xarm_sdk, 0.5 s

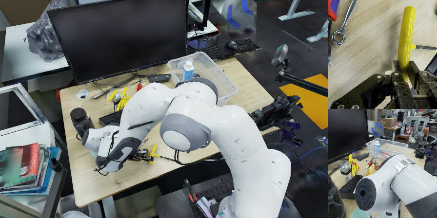R 340 271 28, -15 -67 -73, -31 -67 68, 17. Camera -101 342 1004, 58 -19 -79, -31 -95 0
arm.set_servo_cartesian([340.1, 271.1, 28.2, 136.9, -6.2, -19.3])
arm.set_gripper_position(160)

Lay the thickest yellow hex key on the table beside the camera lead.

arm.set_servo_cartesian([338.7, 269.4, 28.7, 136.8, -5.1, -19.2])
arm.set_gripper_position(273)
